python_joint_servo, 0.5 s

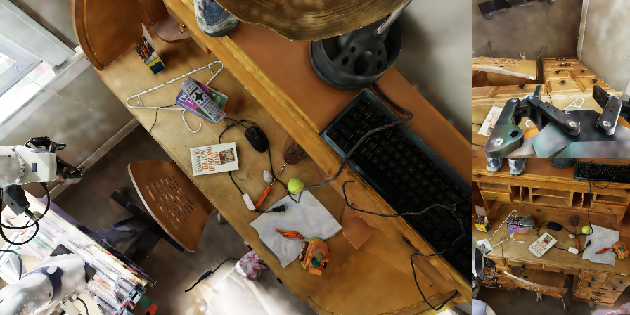R joints 6 -21 15 -159 10 148 25, 390 139 385, 14 5 -99, 22 97 8, 84. Camera 627 -287 1091, 7 5 -100, 58 -81 0
arm.servo_j([0.098, -0.360, 0.268, -2.777, 0.180, 2.591, 0.444])
arm.gripper.move(0.084)

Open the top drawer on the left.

arm.servo_j([0.065, 0.153, 0.441, -2.443, -0.533, 2.778, 1.206])
